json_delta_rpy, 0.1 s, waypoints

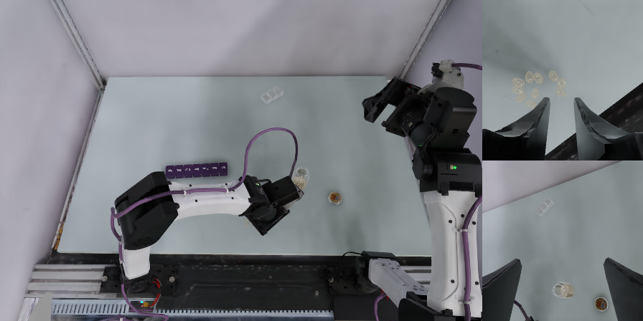R 303 -293 382, 95 5 -32, -8 -92 -37, 85. L 151 -31 39, 19 -22 -96, -78 -63 -1, 24. Camera -177 14 963, 51 2 -86, 1 -100 -1

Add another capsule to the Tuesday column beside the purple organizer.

{"right": {"position": {"x": 0.0, "y": -0.1, "z": 0.2}}, "left": {"position": {"x": 0.0, "y": 2.0, "z": -17.5}, "rotation": {"roll": 0.1, "pitch": 0.2, "yaw": -0.8}, "grip": 0.30}}
